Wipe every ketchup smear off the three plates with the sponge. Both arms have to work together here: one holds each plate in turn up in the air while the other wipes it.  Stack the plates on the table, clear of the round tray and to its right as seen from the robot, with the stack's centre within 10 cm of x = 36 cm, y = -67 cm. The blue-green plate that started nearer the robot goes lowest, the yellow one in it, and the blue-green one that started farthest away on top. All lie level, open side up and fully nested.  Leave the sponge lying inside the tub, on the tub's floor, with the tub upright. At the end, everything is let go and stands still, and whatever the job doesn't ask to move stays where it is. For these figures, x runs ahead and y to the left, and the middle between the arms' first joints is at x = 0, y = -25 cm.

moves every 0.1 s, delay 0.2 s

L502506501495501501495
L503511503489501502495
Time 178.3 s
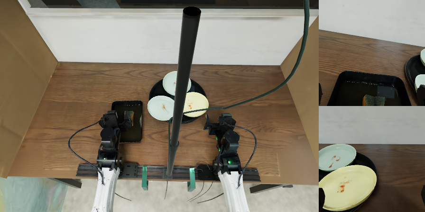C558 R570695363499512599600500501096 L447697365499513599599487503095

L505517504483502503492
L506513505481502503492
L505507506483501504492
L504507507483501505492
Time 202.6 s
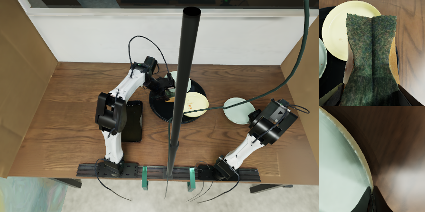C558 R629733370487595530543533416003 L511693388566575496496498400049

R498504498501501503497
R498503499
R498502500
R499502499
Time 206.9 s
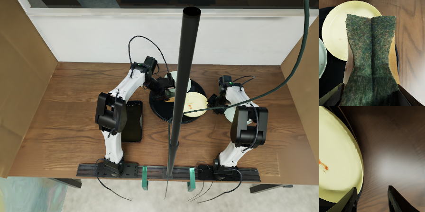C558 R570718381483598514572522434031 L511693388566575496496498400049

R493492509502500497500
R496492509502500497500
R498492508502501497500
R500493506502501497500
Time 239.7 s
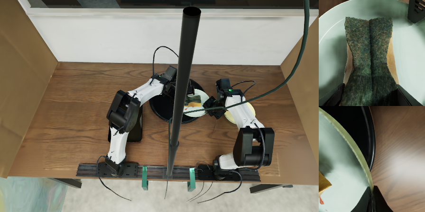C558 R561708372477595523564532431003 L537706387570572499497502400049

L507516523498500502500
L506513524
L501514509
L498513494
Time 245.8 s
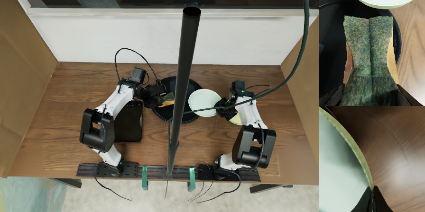C558 R579709371482595526557531424003 L498696380565573520527501404049

R529502503502500503497 L464516495496469502500
R530500505503501503497 L463516495497469502500
R531497508504501502497 L463516495497469502500
R532495510504501502497 L462516495497469502500
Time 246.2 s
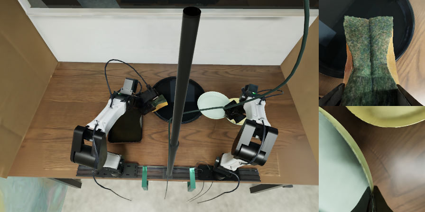C558 R591713368482595524552530420003 L488700376558573535552500415049

R533494512505500501497 L462516496497469502500
R534494512505501501497 L461516496498468502500
R534494511505501501497 L461515496498468503500
R534495511505501501497 L460515496498468503500
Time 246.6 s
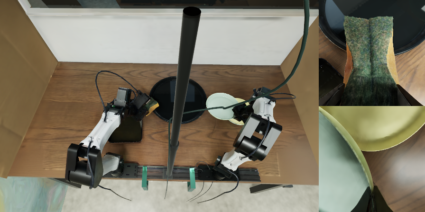C558 R603714368482595525548530418003 L478703371547574548573499431049

R535495511506501501497 L459514496499468502500
R535496511505502501497 L458515495499467502500
R536496511505502501497 L458514495499467502500
R535499511505502501497 L457518495499467502500
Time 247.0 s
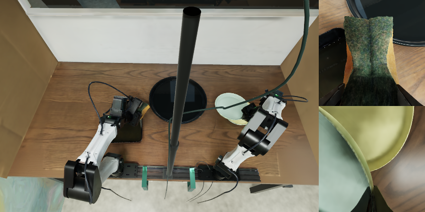C558 R616715367484595526543531415003 L467708367530575559590498456049

R534503511505502501497 L457522494499467503500
R525509510505501501497 L462531495499472503500
R517513511505500501497 L468536497500476503500
R512513512505499500497 L472538497499480503500
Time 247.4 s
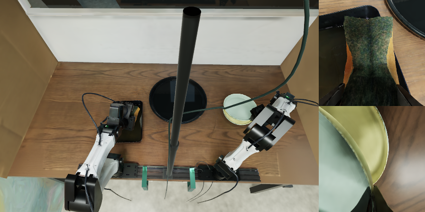C558 R625718366484595527539531413003 L458713364516575565598498478049

R507509511504499501497 L479528497498485503500
R502510508504499502497 L484524499498489503500
R501511508504499502497 L488522501499492503500
R499512506503499502497 L489525499498493503500
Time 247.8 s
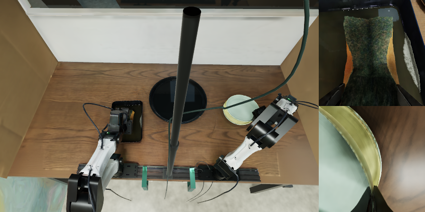C558 R629722368486595529540532414003 L454723364508573567599498490049

R497512505502499503497 L490524498497493503500
R497510505502499503497 L490519499498494503500
R498509505502499502497 L490516500498494503500
R497509505502500502497 L491514500498494503500
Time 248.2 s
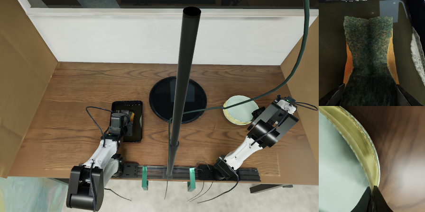C558 R629725368485595529541533415003 L454729363507574567600498491049

R497508505502500502497 L491513500498494503500
R497508505502500503497 L491513499499494503500
R498508506502500503497 L491513499499495503500
R498507506502500502497 L491511499498495503500
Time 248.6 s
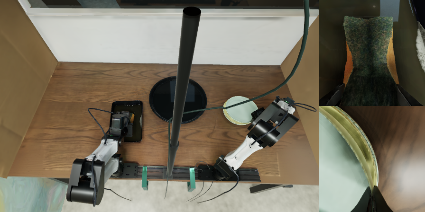C558 R629726368485595529541533415003 L454732364507574567600498492049

R497505505502500502497 L491508499498495503500
R497504505502500502497 L492504500499495503500
R497503505502500502497 L492503500499495503500
R498502506503500502497 L492503500499495503500
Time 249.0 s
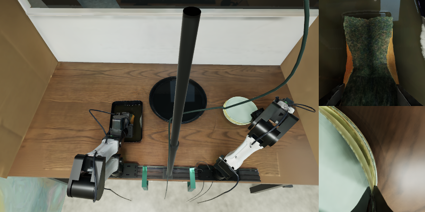C558 R629727368485595529541533415003 L454734363507575566600498492049

R498502506502500502497 L492503500499495503500
R497502505502500503497 L493502501500496502500
R498502504 L495501501500497502500
R499500503 L497501500
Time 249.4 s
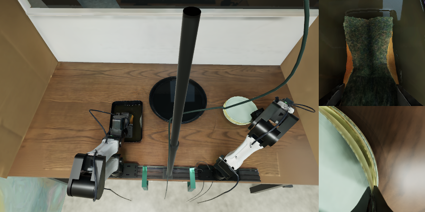C558 R628728368484594530540534415003 L452734363504575566600500495049

R500499503
R501498502
R501499501
R501499501
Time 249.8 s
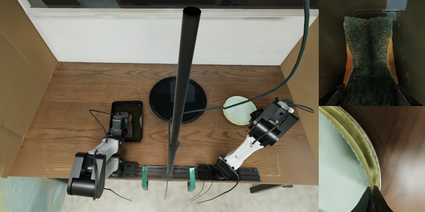C558 R628728369483593531540535415003 L451734363501575566600501497049

R501499501
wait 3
R501499501
hold
R502499501500500499525 L501500500500501499526
R502499501500500499525 L501500500500501499526
R502499500500500499517 L502500500500501499514
hold
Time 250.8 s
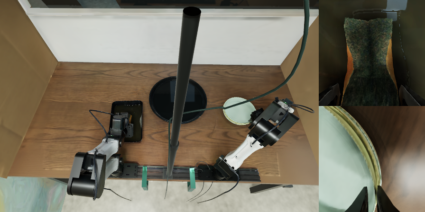C558 R628728369483593531540536416026 L451734363501575566600501497074

hold
hold
R501492500
R501485500
R501475499 L500488500
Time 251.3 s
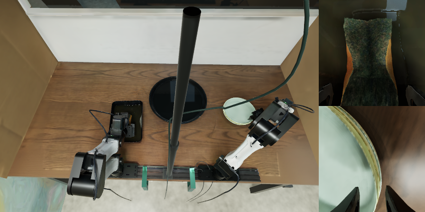C558 R628728370483593531540536416027 L451734363502575566600501496074

R501467499 L500476500
R503459498 L500455500
R505454496502500497500 L500438504506500500500
R506453493502500497500 L501432497508500500500
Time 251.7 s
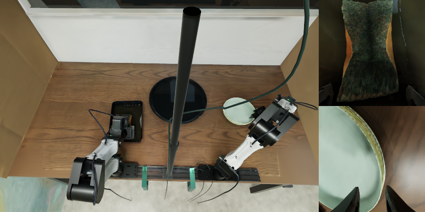C558 R628721369481594530539535415027 L451732359502580560600501496074

R507454491502500497500 L501432490508500500500
R506468493502499497500 L500453493507500500500
R504481496503498496500 L501470503507499500500
R500491497502498498500 L501485504504499500500
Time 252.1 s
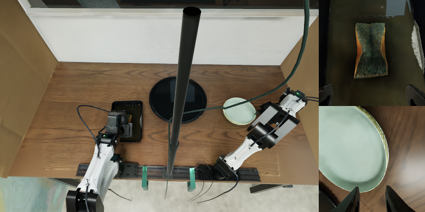C558 R630708368482594531538535414027 L451714355502577564600500496074

R498493496 L500489502
R498493495 L499489502
R498493496 L499489502
R499493497 L498490503
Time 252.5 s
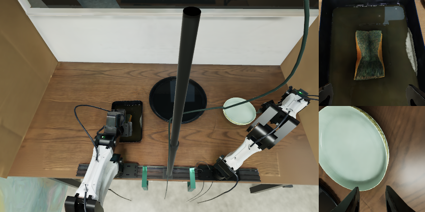C558 R630708368483594531539535415027 L451713355503576565600500496074

R499495498 L498493502
R499498499 L498497501
hold
hold
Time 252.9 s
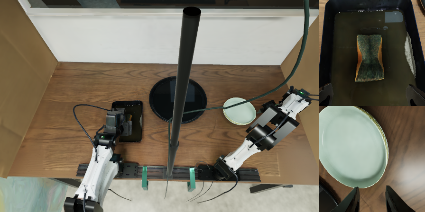C558 R630706367484593532540536416027 L451711356502575566600500497074

hold
hold
hold
hold
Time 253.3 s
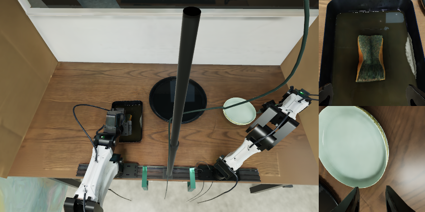C558 R630706367484593532540536416027 L451711356502575566600500497074

hold
hold
hold
hold
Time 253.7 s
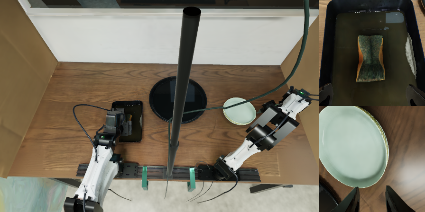C558 R630706367484593532540536416027 L451711356502575566600500497074

hold
hold
hold
hold
